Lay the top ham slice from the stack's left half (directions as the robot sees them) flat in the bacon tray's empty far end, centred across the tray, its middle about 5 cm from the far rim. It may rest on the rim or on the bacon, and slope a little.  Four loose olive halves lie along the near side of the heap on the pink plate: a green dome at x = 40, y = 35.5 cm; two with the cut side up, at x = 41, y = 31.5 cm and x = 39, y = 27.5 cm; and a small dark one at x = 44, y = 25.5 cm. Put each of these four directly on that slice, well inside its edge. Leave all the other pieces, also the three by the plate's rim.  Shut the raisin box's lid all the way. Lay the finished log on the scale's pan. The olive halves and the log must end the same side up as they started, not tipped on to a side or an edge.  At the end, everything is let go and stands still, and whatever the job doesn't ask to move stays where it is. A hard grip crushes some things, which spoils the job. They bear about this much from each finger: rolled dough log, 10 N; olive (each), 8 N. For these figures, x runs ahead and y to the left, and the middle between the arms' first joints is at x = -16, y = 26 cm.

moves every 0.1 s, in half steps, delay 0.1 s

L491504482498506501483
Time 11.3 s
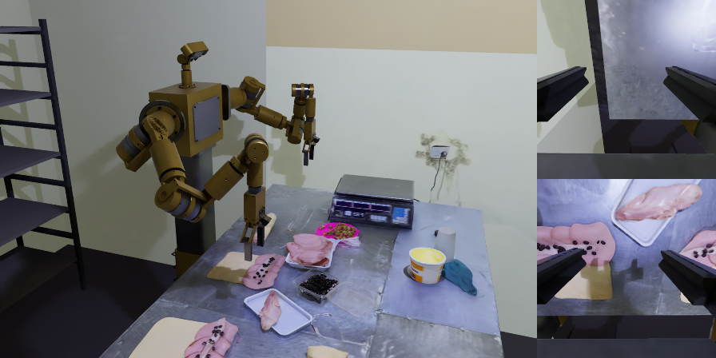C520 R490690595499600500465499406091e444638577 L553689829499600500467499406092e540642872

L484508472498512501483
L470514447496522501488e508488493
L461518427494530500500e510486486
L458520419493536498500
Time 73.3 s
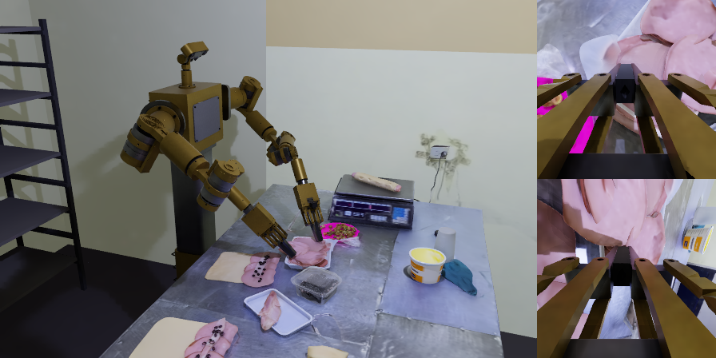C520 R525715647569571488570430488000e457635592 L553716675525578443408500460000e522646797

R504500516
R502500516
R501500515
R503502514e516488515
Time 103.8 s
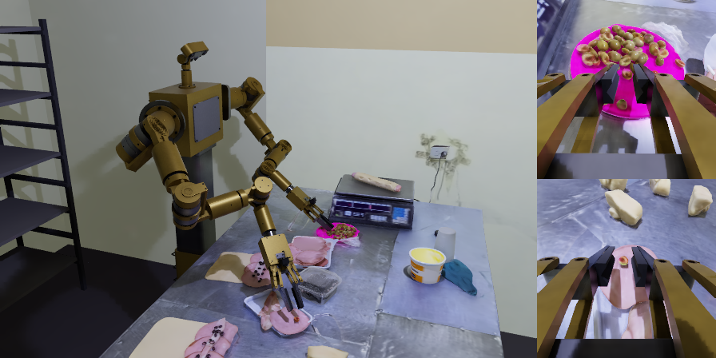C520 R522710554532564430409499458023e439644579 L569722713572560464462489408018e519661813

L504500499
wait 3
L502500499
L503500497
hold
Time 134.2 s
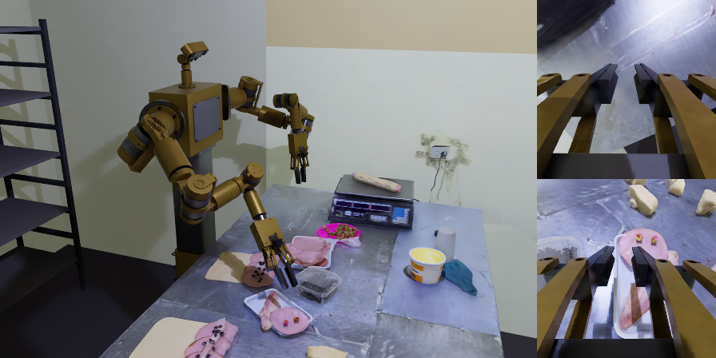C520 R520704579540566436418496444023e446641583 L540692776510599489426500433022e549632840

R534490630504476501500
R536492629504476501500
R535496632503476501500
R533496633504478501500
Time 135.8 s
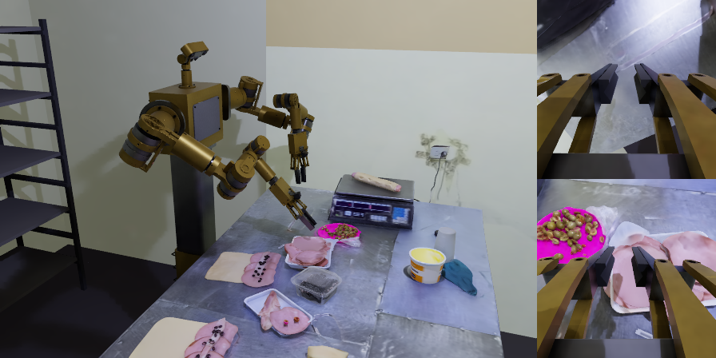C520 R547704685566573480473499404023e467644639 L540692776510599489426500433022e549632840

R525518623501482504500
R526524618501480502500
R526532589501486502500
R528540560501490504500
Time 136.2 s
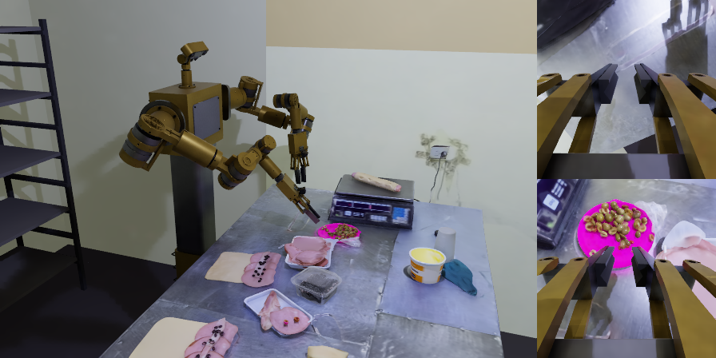C520 R554709709567574490486499401023e466641655 L540692776510599489426500433022e549632840

R527540528
R522536509
R511520502
R500506500
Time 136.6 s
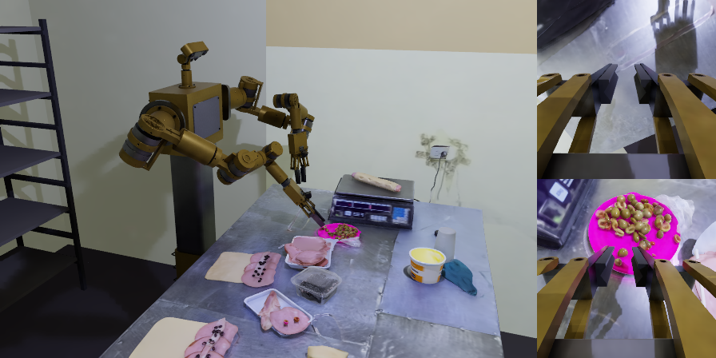C520 R559716715566575492489500401023e465640662 L540692776510599489426500433022e549632840

hold
hold
R512500498
R524500496
R521502494
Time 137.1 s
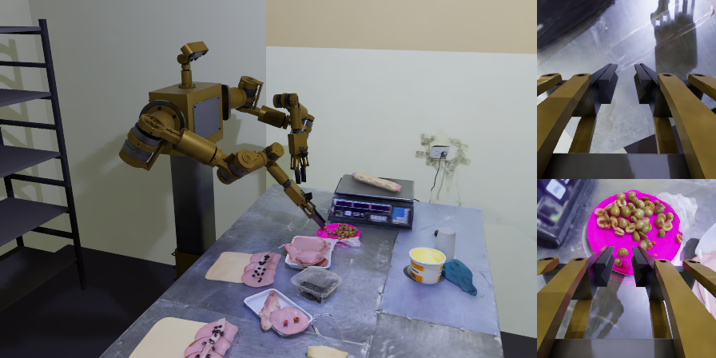C520 R561717715566575493489500401023e465639663 L540692776510599489426500433022e549632840

R518506498
R511512500
R503516501
R501516504
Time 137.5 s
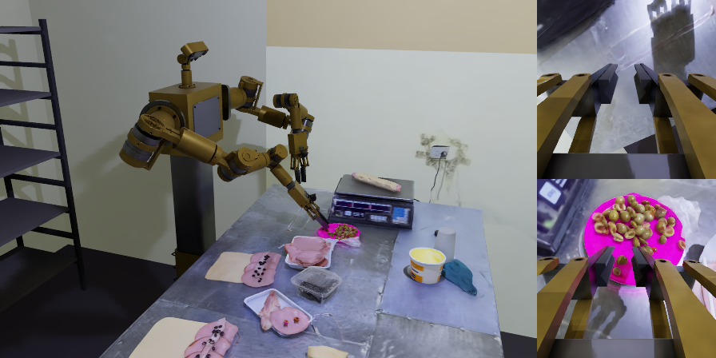C520 R564719714566575492489500401023e465638665 L540692776510599489426500433022e549632840

R503514503
R503508501
hold
hold
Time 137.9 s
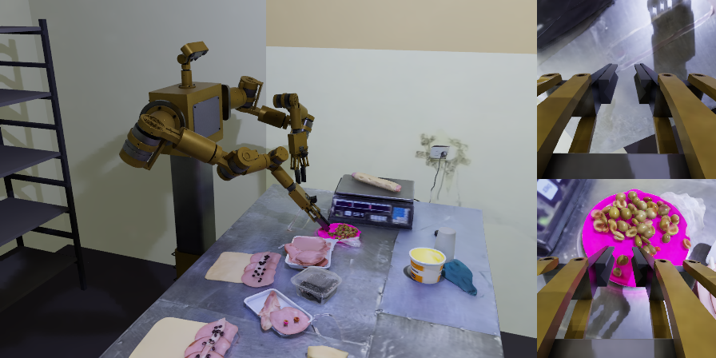C520 R565721714566575492489500401023e464637666 L540692776510599489426500433022e549632840

hold
R501502502
R504504501
R504506501
R504506501
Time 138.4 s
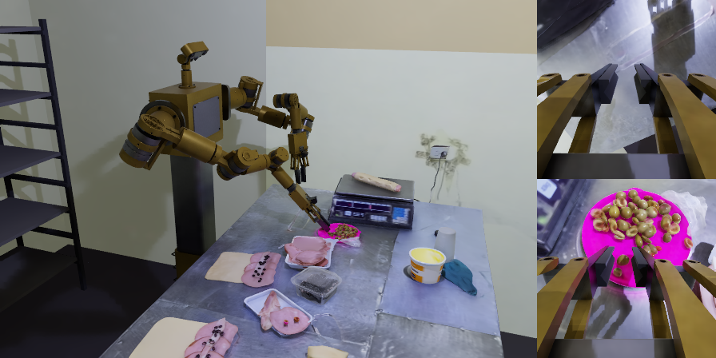C520 R565722715566575492489500401023e464637667 L540692776510599489426500433022e549632840

R503504501
hold
hold
hold
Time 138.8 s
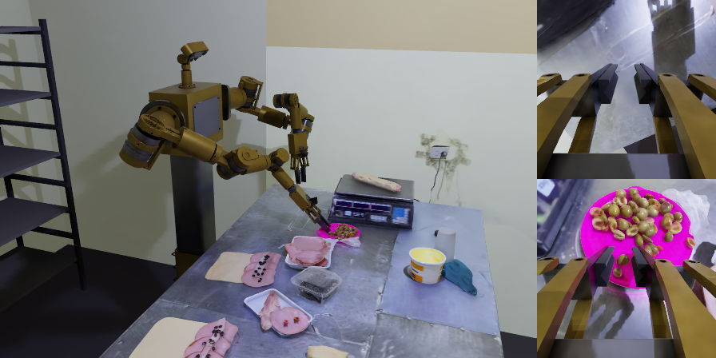C520 R566722715566575492489500401023e464637668 L540692776510599489426500433022e549632840

R500500500500500500493
R500500500500500500493
R500500500500500500495
hold
hold
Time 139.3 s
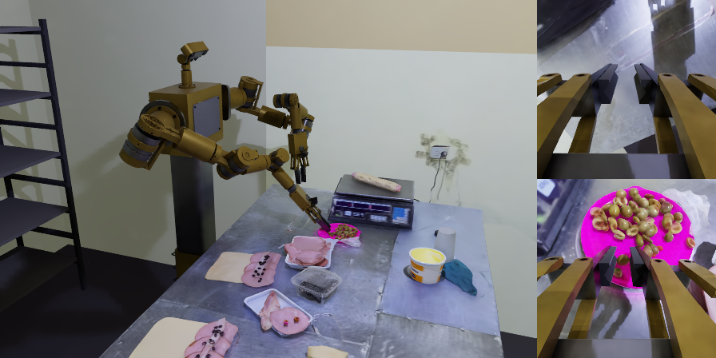C520 R566722715566575492489500401018e464637668 L540692776510599489426500433022e549632840

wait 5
R500492500
R498484501
R496472501
R496464499
R496464499
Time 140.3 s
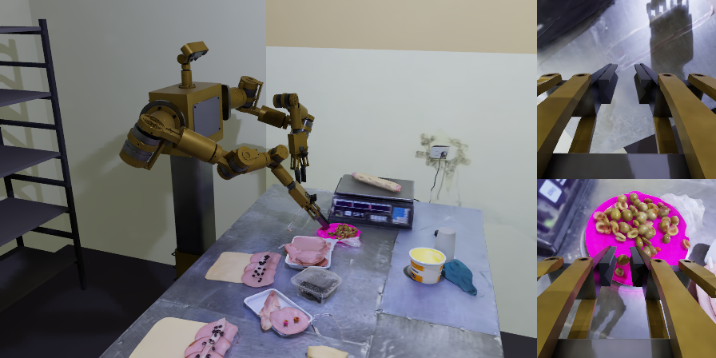C520 R564718715565575492489500401018e465637667 L540692776510599489426500433022e549632840

R496464499
R498478501
R503492501
hold
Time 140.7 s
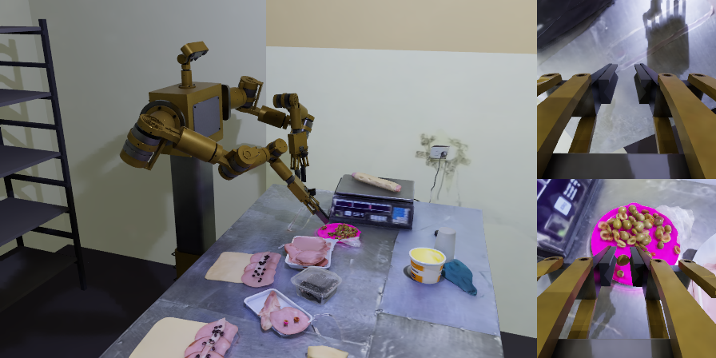C520 R564713715566575493489500401018e466636664 L540692776510599489426500433022e549632840

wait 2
R496492482499504498500
R490486465499506498500
R483480442500510500500
R479474418500514500500
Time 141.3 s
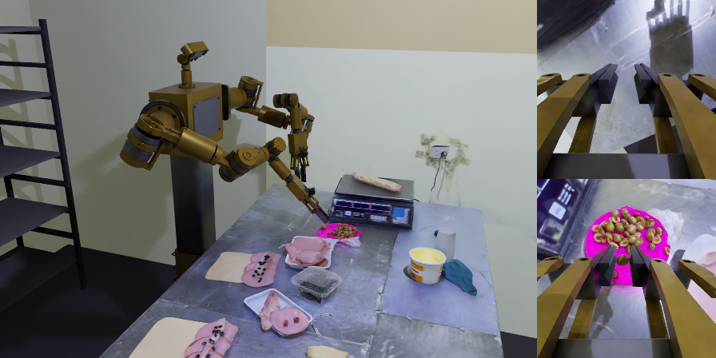C520 R562710710566575490485500401018e467637660 L540692776510599489426500433022e549632840

R477472400499518498500
R471474385499520498500
R470478381500522500500
R471482379500524500500
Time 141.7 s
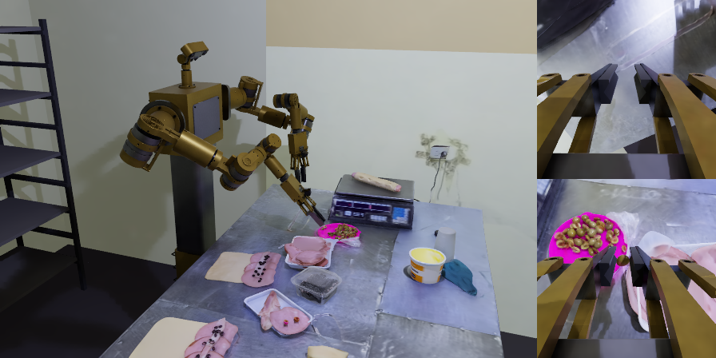C520 R555704689564575481472499404018e469640645 L540692776510599489426500433022e549632840

R471486379499524498500
R469492379497522499500
R467496378498522501500
R467498378500522500500e484516431
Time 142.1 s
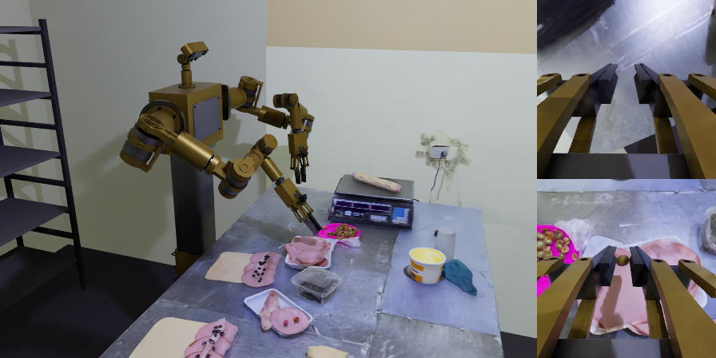C520 R548702664560574470456499410018e468641631 L540692776510599489426500433022e549632840

R466500376498524501500e478518433
R464502377498524501500
R467502378499524498500
R464502377500524500500
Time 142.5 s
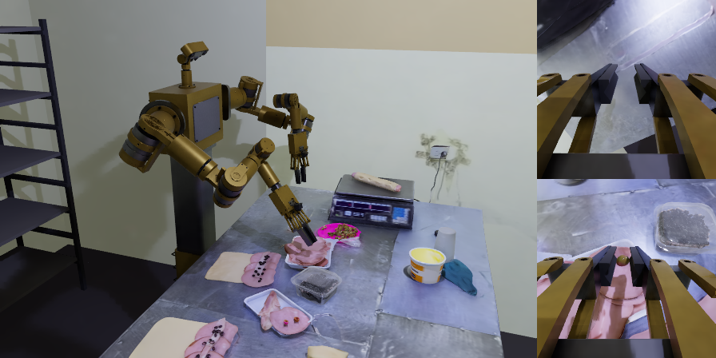C520 R541701639554574460442498419018e465644617 L540692776510599489426500433022e549632840

R464504377498522501500
R466504376498522501500
R462506376498524501500
R463506375497526499500
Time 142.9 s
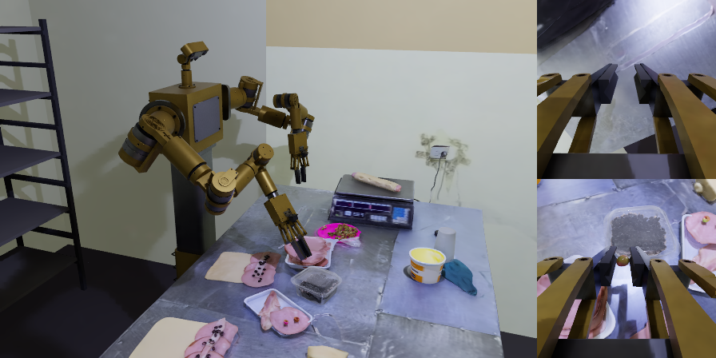C520 R533702614546574451429497429018e459643602 L540692776510599489426500433022e549632840

R462512378498524501500
R462514378498524501500
R462518376498524501500
R460522378498522501500
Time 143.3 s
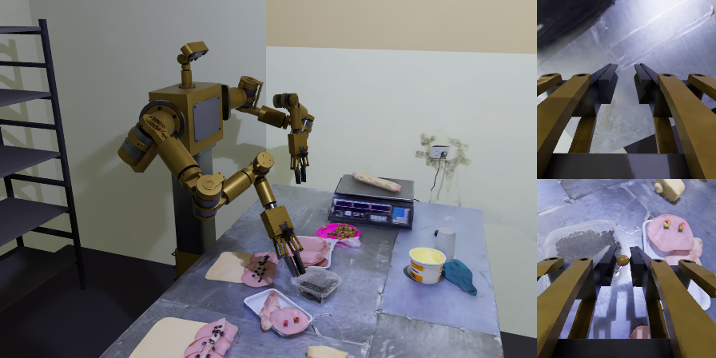C520 R526704589537574443418497443018e452642590 L540692776510599489426500433022e549632840

R463524390498520501500
R467524403500518500500
R477518430500514500500
R481514447499510503500e481506488
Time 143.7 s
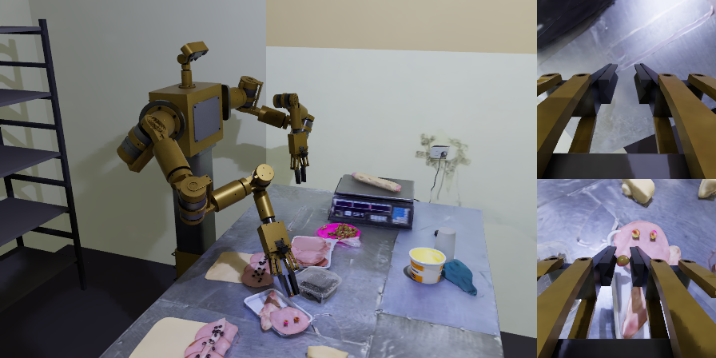C520 R520709568529573439411497454018e444641581 L540692776510599489426500433022e549632840

R491508474
R494504494
hold
hold
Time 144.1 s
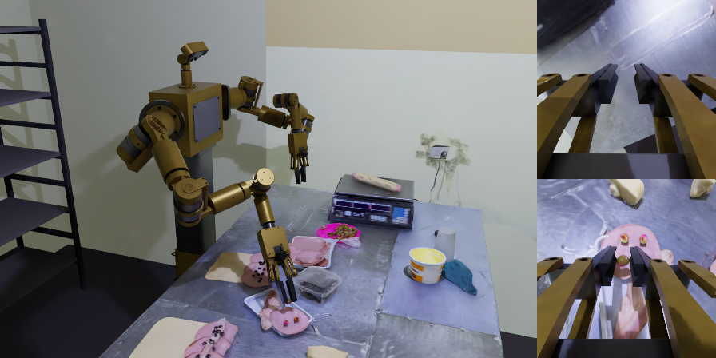C520 R518711564527574438410496457018e442642579 L540692776510599489426500433022e549632840

R505510490
R510520480
R505520479
R503516484
R504512488
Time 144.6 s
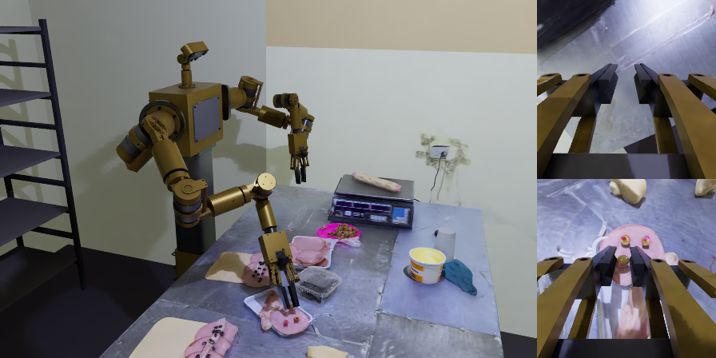C520 R520714561527574438410496457018e441642579 L540692776510599489426500433022e549632840

R503508490
R502508493
R502508493
R504508492
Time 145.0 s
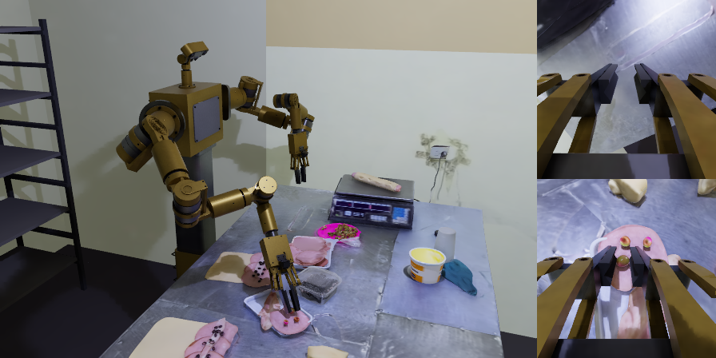C520 R520716559527574438410496457018e440643579 L540692776510599489426500433022e549632840

R503508490
R501506496
hold
hold
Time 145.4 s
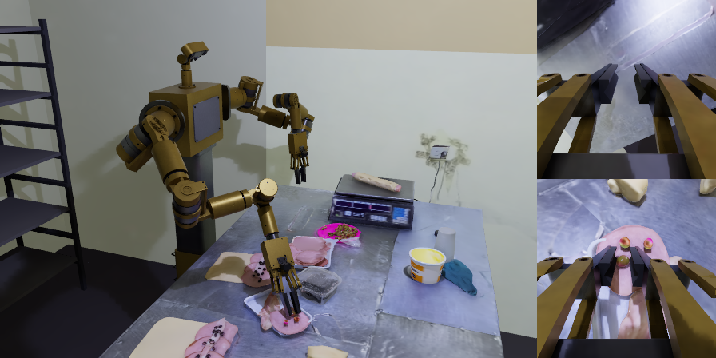C520 R521717558526574438410496457018e440643579 L540692776510599489426500433022e549632840

hold
R499500498500502500508
R500500500500502500508
R501500502500500500506
hold
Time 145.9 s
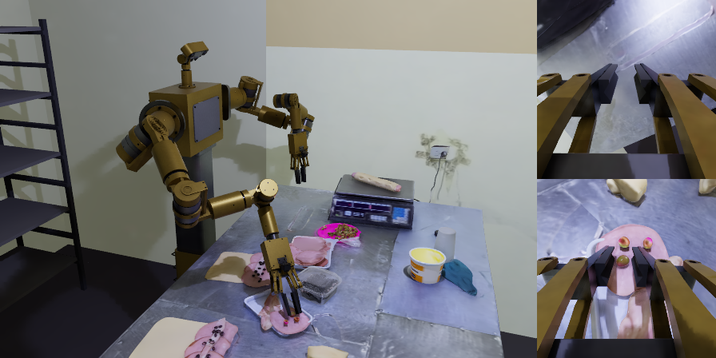C520 R521717557526574438410496457024e440643579 L540692776510599489426500433022e549632840

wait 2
R498486507
R494474513
R497468516
R497468516
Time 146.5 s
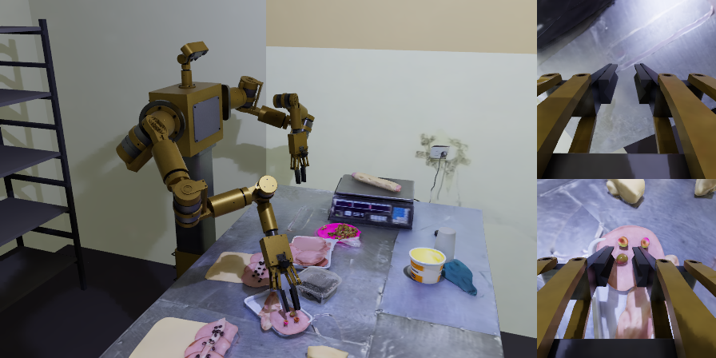C520 R519714559525574438410495458025e441642579 L540692776510599489426500433022e549632840

R499482509
R503494501
hold
hold
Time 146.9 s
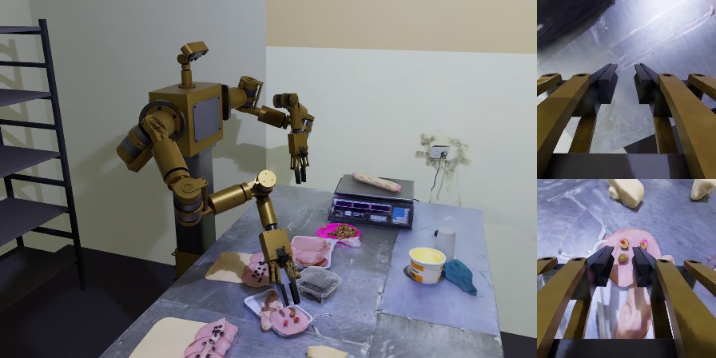C520 R519711561526574438410495457025e442641579 L540692776510599489426500433022e549632840

hold
R504494518500496500493
R511486536499492498493
R521480565497488497495
R527476586497484497500
R536476610496478495500
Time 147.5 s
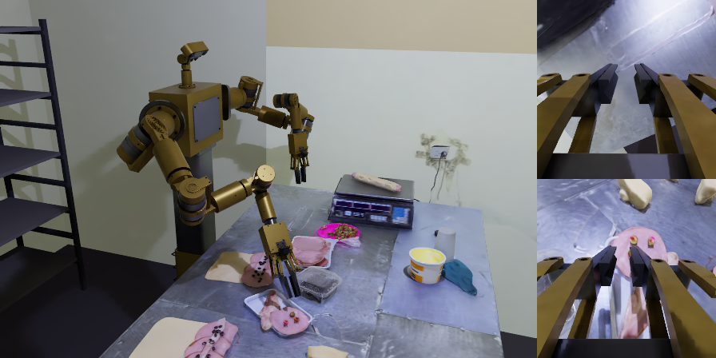C520 R522708570530572438412496452018e445642582 L540692776510599489426500433022e549632840

R540474622495474493500
R540480630495472493500
R540486628495472493500
R539492631496472495500
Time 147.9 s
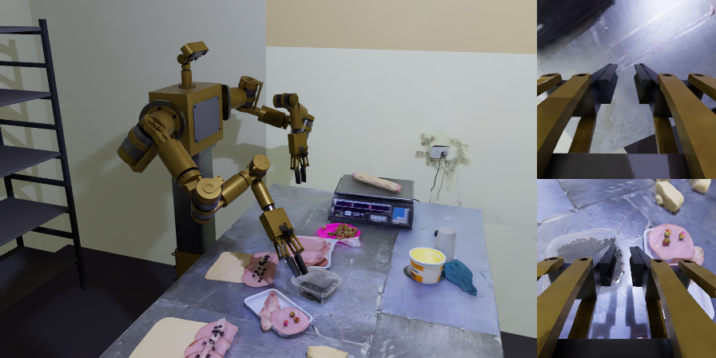C520 R530703594545568442422497437018e452645593 L540692776510599489426500433022e549632840

R539494631496474495500
R539496631497474492500
R537498631495472493500
R537502631495472493500
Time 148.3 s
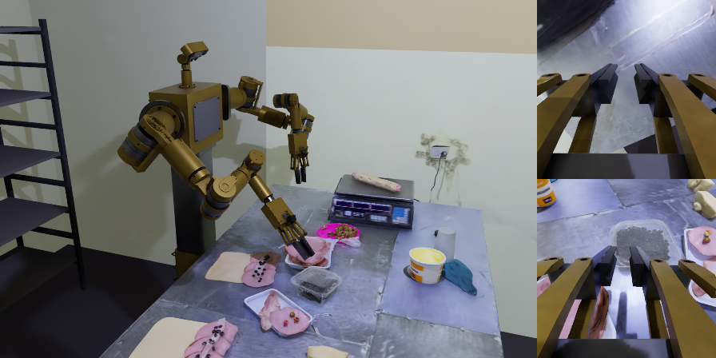C520 R538701620559563450436499423018e457649606 L540692776510599489426500433022e549632840

R537502631497474492500
R533504628498474494500
R534504630500474494500
R533506628499472492500
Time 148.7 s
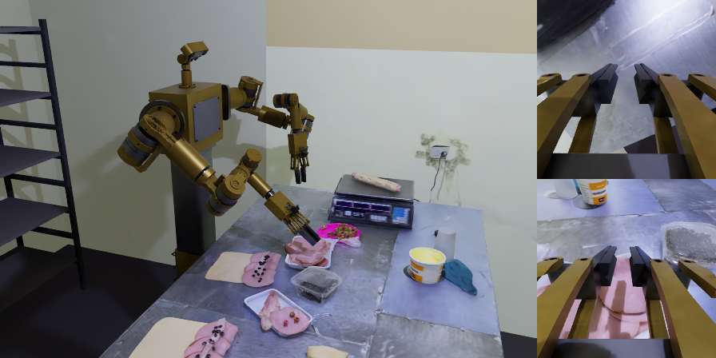C520 R546701647571558461452500412018e460651620 L540692776510599489426500433022e549632840

R532508629497472492500
R530512625497474492500
R533514626499474492500
R530520619500476494500
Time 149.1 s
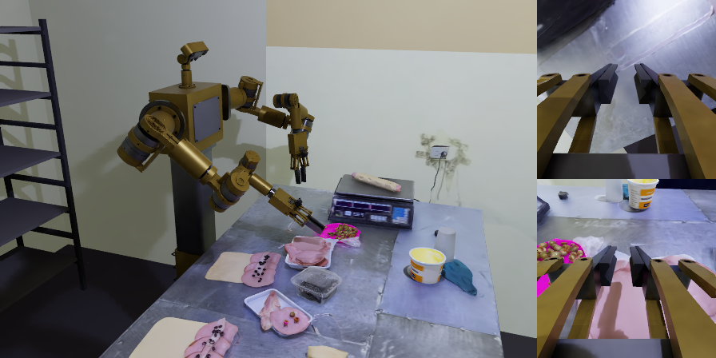C520 R554703674581553476471502404018e461653631 L540692776510599489426500433022e549632840

R529524615500478494500e487514558
R531532585499484496500e485514548
R530546559499488498500
R529542528500494500500
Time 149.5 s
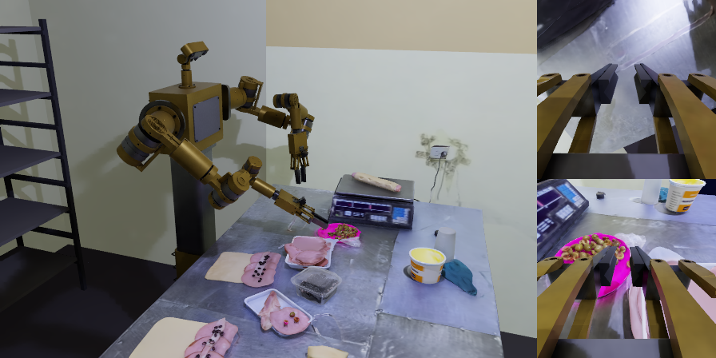C520 R562708694587549488485502401018e459655641 L540692776510599489426500433022e549632840

R524538508
R513520502
R501506502
hold
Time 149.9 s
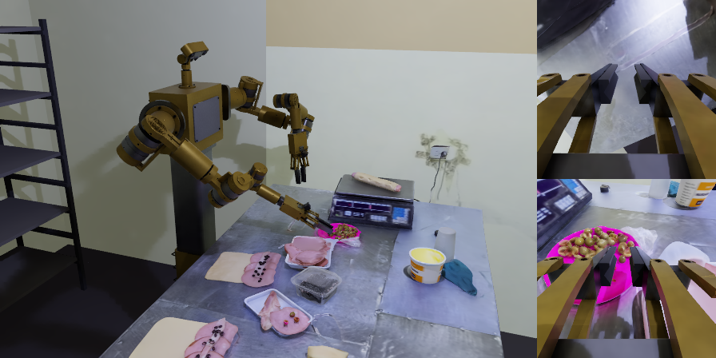C520 R566714696587549489487501401018e458655645 L540692776510599489426500433022e549632840

hold
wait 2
R504512499
R507522495
R505524496
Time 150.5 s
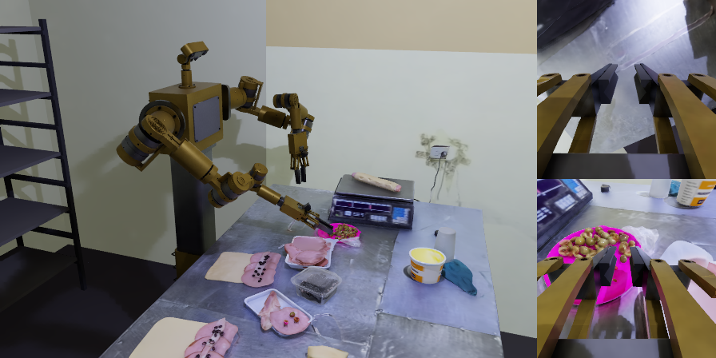C520 R567716697587549489487502401018e458656646 L540692776510599489426500433022e549632840

R508522497
R512514498
R515504499
R515502501
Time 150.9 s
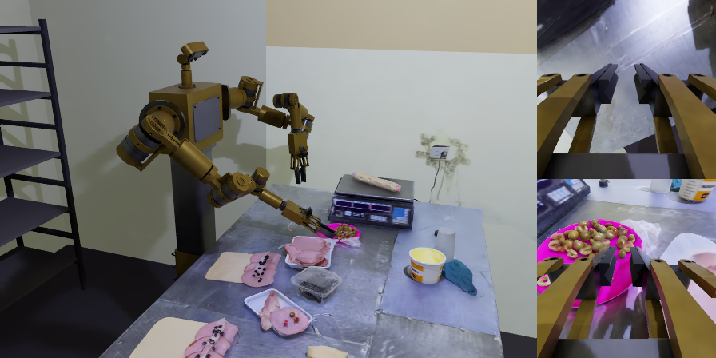C520 R569720696586549489487502401018e457656647 L540692776510599489426500433022e549632840

R515502501
R508502499
hold
hold
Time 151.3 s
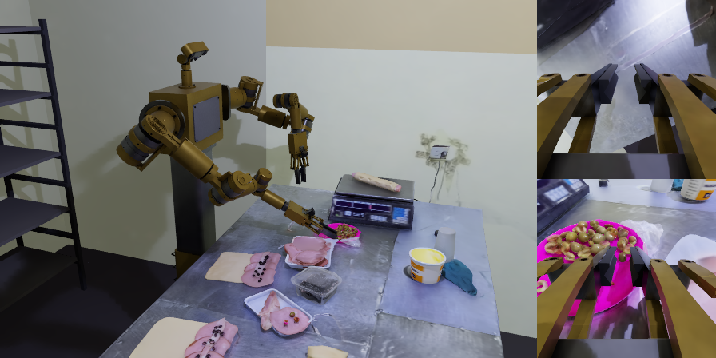C520 R571721696586549489487502401018e458655648 L540692776510599489426500433022e549632840

hold
R504502501
R507504502
R506504500
R508502499
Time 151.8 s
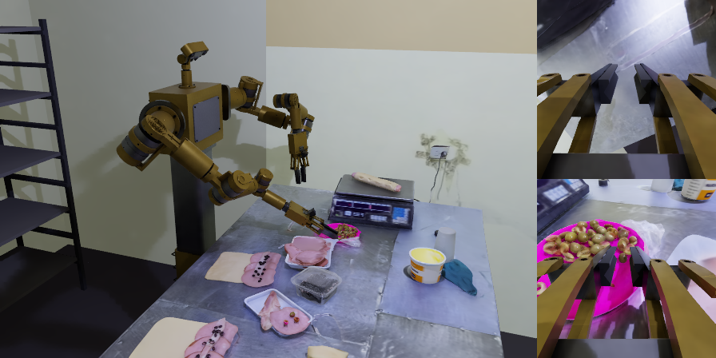C520 R572721696586549489487502401018e458655649 L540692776510599489426500433022e549632840

R504500501
hold
hold
hold
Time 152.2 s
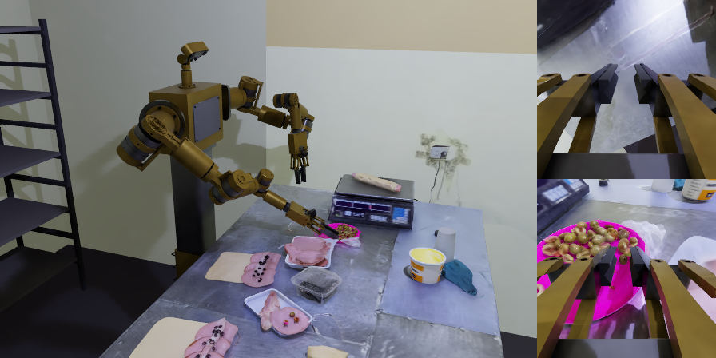C520 R573721696586549489487502401018e458654650 L540692776510599489426500433022e549632840

R500500500500500500493
R500500500500500500493
hold
hold
hold
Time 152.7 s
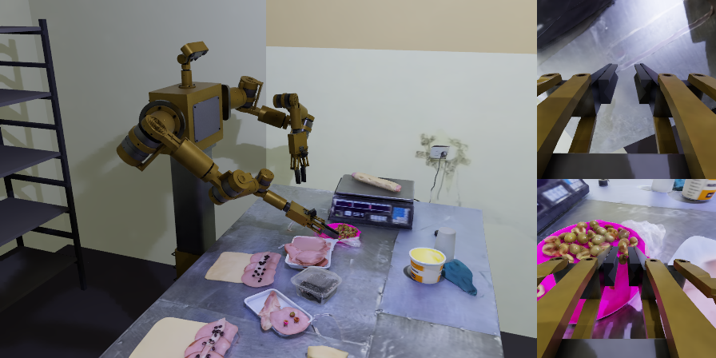C520 R573721696586549489487502401012e458654650 L540692776510599489426500433022e549632840

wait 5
R500492500
R498486501
R494476500
R491470499
R492468501
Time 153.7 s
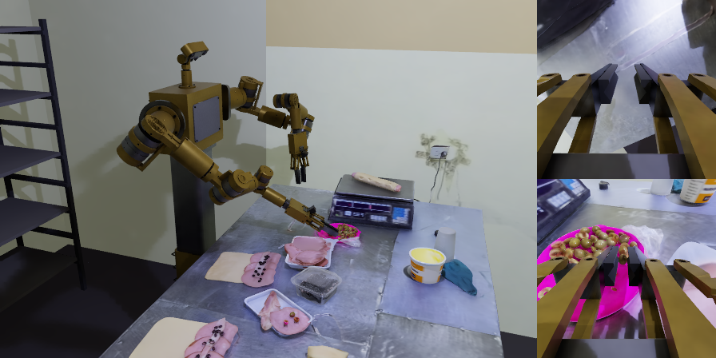C520 R572717697586549489486502401012e459654648 L540692776510599489426500433022e549632840

R492466501
R496480499
R501494497
R499500498
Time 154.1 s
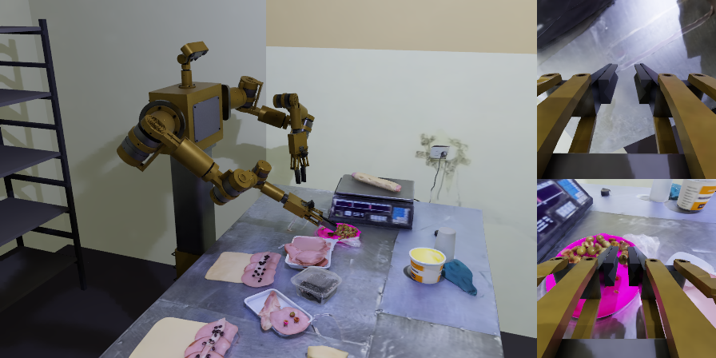C520 R570712697586549489486503401012e460653646 L540692776510599489426500433022e549632840

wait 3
R494494483500504500500
R487486469500506500500
R476478445499510498500
R468472422499516498500
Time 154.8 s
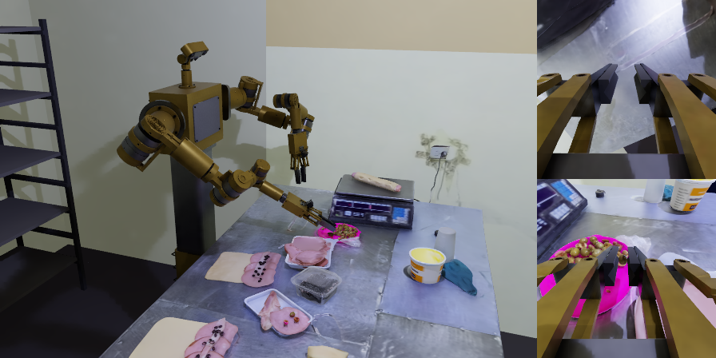C520 R568710692586549486483502402012e460654643 L540692776510599489426500433022e549632840

R461472404500520500500
R455472393500522500500
R453478387498522501500
R451484388498524501500
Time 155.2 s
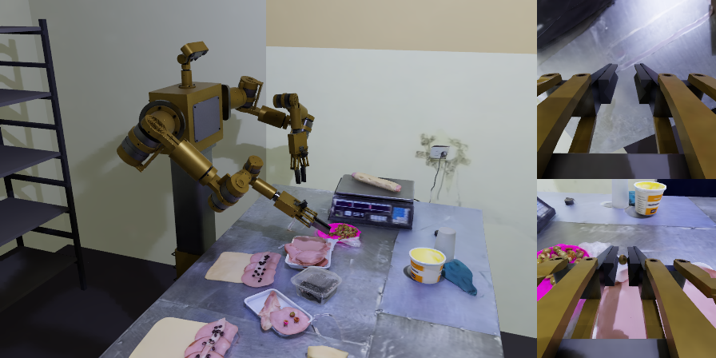C520 R559703671583549473468501405012e459655633 L540692776510599489426500433022e549632840

R452490385499524498500
R452494385499524498500
R450498384498524501500
R450498386500524500500
